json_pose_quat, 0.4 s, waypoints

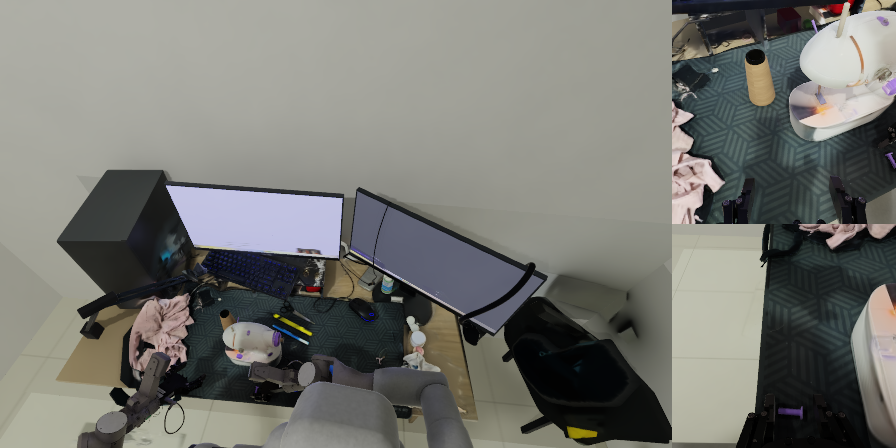R 256 265 22, -1 77 -64, 100 2 0, 36. L 257 445 125, 75 -31 -59, -37 -93 1, 70. Camera -45 16 1168, 68 3 -73, 8 -100 3
{"right": {"position": [0.256, 0.265, 0.022], "rotation": [0.302, -0.632, -0.648, -0.298], "gripper": 0.036}, "left": {"position": [0.257, 0.445, 0.125], "rotation": [0.091, 0.875, -0.165, 0.445], "gripper": 0.070}}

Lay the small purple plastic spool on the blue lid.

{"right": {"position": [0.252, 0.267, 0.009], "rotation": [0.303, -0.632, -0.649, -0.297]}}
